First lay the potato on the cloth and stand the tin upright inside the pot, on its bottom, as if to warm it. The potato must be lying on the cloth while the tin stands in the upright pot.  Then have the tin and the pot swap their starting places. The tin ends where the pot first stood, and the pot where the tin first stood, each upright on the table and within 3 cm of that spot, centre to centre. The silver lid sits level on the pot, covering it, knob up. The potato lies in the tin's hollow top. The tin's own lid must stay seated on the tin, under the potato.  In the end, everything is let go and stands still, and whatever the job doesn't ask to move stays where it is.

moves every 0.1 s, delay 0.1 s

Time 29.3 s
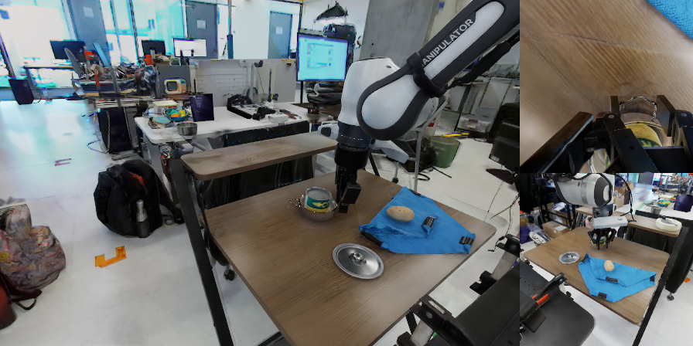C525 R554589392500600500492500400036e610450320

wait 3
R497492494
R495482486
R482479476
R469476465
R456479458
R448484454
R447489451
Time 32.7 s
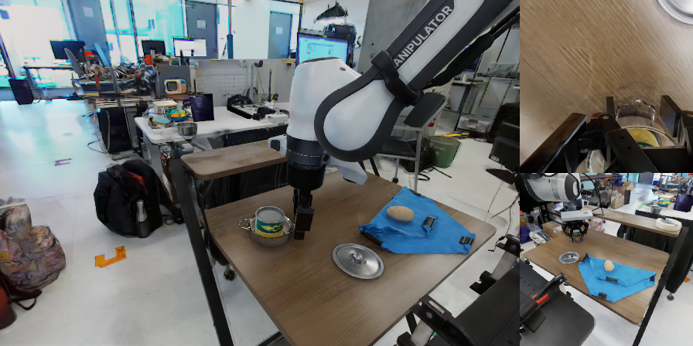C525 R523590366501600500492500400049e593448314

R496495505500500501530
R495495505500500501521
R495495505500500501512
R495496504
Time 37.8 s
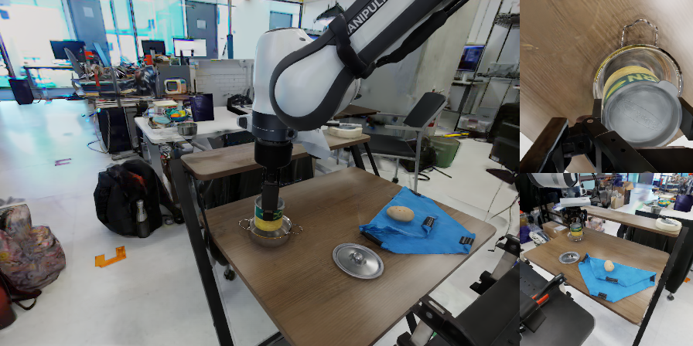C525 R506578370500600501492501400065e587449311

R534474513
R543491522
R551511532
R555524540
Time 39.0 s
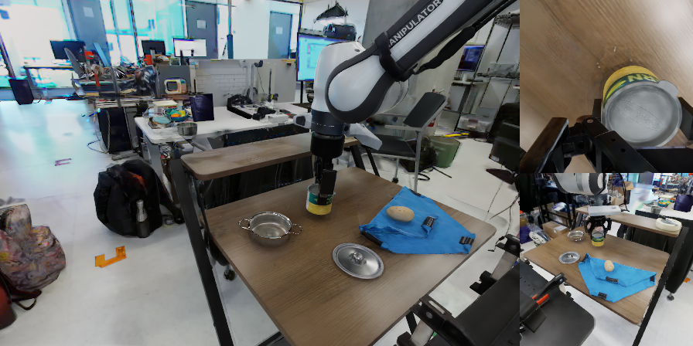C525 R539584392502600498492498400065e602451319

R495508509
R495506508
R495506507
R496506506
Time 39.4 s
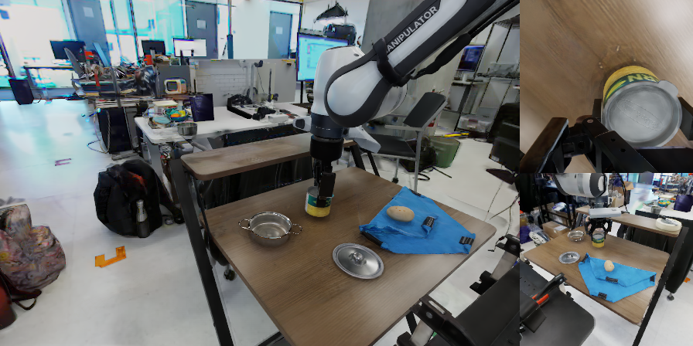C525 R538585392501600498492498400065e602453319

R496506505
R497505504
R498503502
R499501501
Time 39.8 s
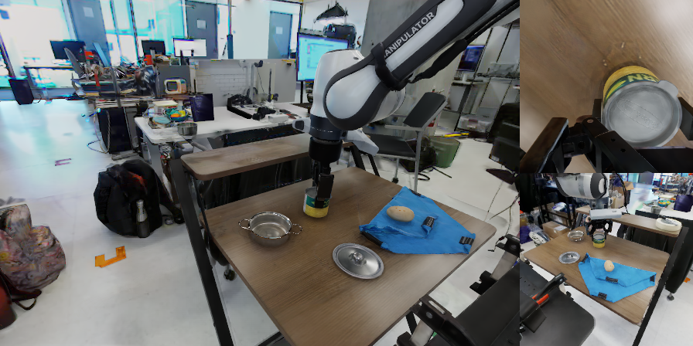C525 R538587394500600499492499400065e601455320

hold
hold
hold
hold
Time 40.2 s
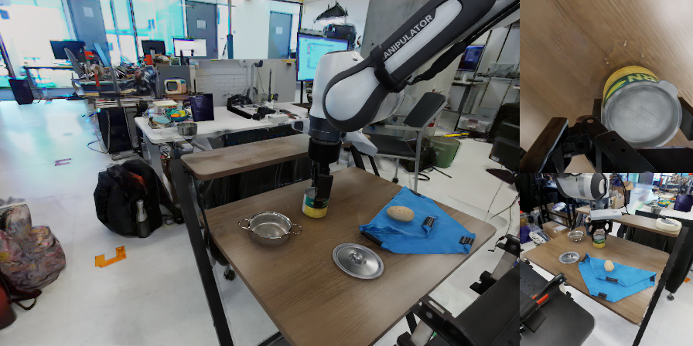C525 R537587394500600500493500400065e601455320

hold
hold
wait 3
R501499499500501500519
R501499499500501500519
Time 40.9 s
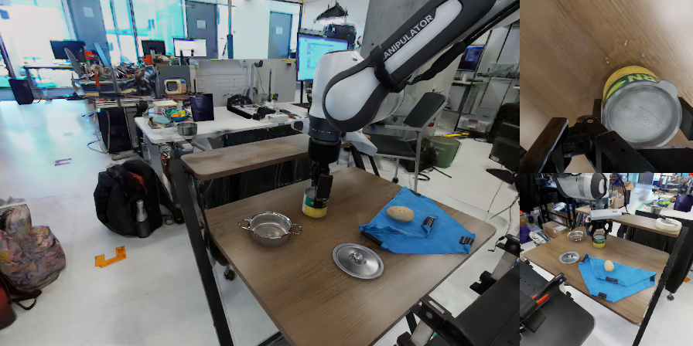C525 R537587394500600500493500400065e601455320

R501499499500501500519
R501499499500501500512
hold
hold
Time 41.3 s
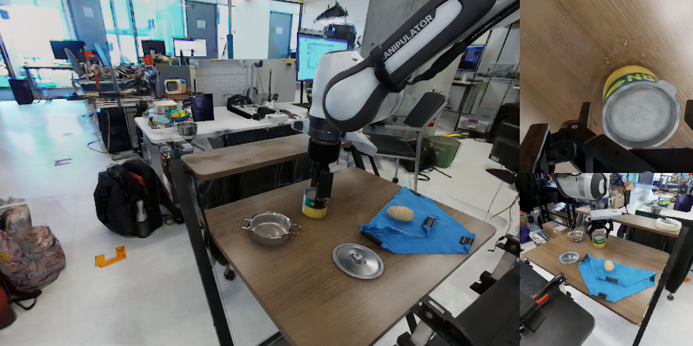C525 R537587394500600500493500400084e601455320

hold
hold
hold
hold
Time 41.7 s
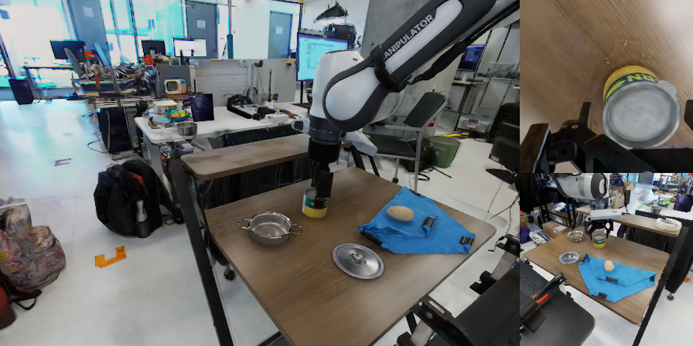C525 R537587394500600500492500400083e602455320

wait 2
R503487495
R505474492
R508460493
R510450494
R526457491
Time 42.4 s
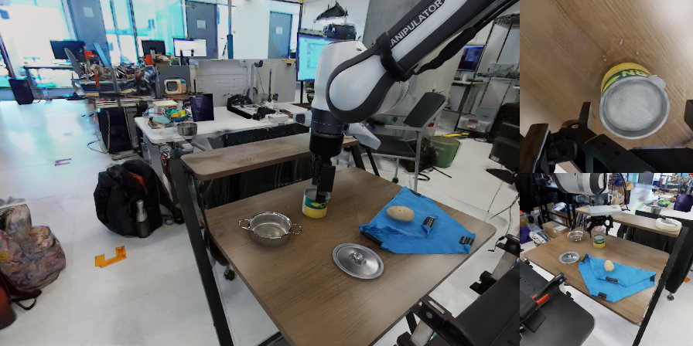C525 R538581394499600501492500400083e603450319

R541467487
R561487485498500498492
R573501486498500499492
R582510485498498501494
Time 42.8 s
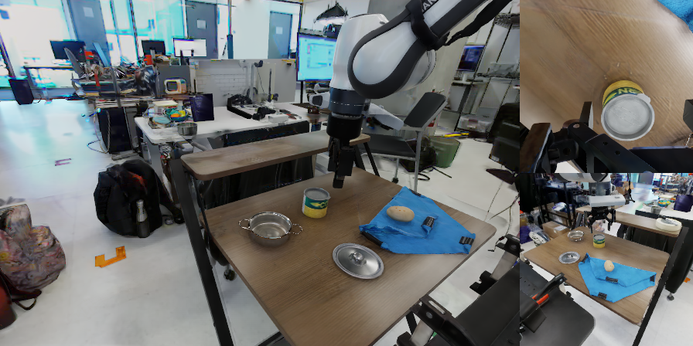C525 R549572392501600501490501400078e610440316

R588513484
R587515484
R583516485501497500500
R562523488501497500500
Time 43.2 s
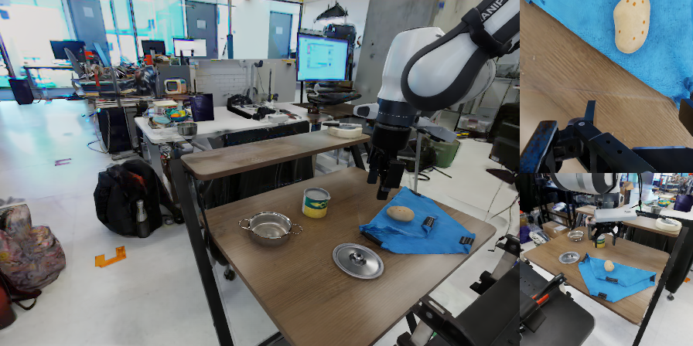C525 R575577387499600499489499401076e622435315

R543531492501497500500
R520530497501496500500
R506529503501496500500
R498522507501496500500
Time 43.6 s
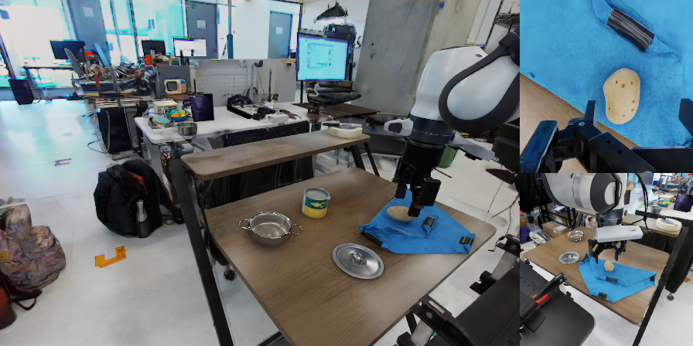C525 R589584383500600498489498401076e628434314

R497515510502497500500
R498509513502497499500
R499506514502497499500
R500505514502498499500
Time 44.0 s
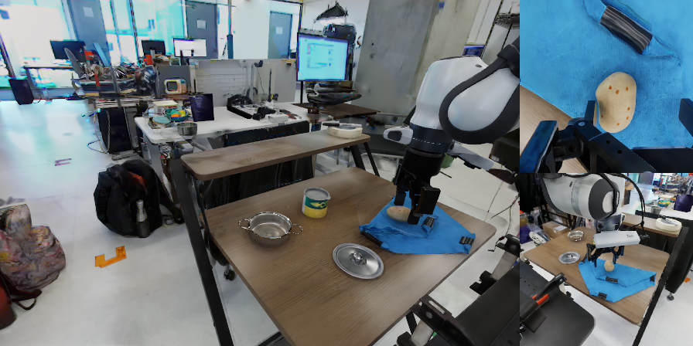C525 R589588381499600498490498401076e628437316

R500505514502498499500
R500505512
R499505509
R498504505
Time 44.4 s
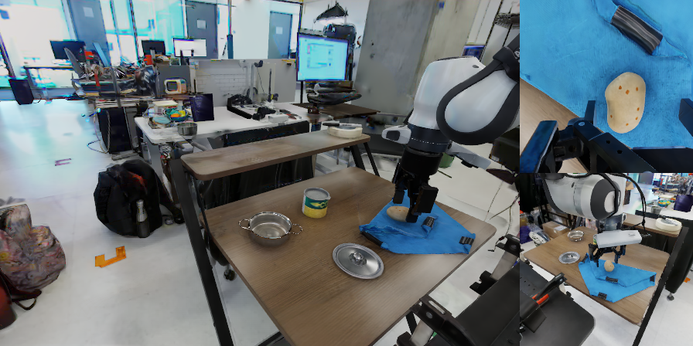C525 R589588384500600500491500400076e626437316

R499503502
hold
hold
hold
